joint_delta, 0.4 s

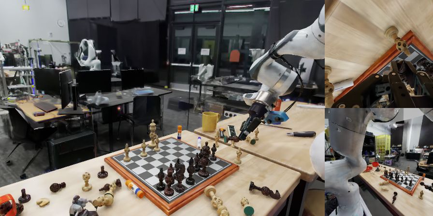R joints -73 25 25 -104 22 98 -98, 418 -323 97, 9 65 -75, -67 60 43, 14. Camera 58 465 412, 72 -65 -24, -67 -74 3

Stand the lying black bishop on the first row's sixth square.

R544472481533483412761486
